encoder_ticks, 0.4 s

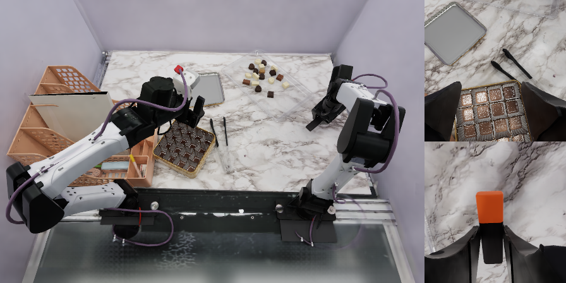R joints -14 98 66 -35 11 34, 349 -409 58, 31 -27 -91, -76 -64 -7, 27. L joints -43 62 52 -16 -6 -3, 269 85 233, 73 -53 -43, -59 -81 -1, 80. Camera -189 15 839, 48 1 -88, 2 -100 0
1884,3168,2800,1647,2170,2429,27,1558,2748,2644,1865,1984,2019,80

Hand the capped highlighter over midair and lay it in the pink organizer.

1991,3096,2927,1411,2088,2477,0,1394,2826,2743,1764,1790,2214,73
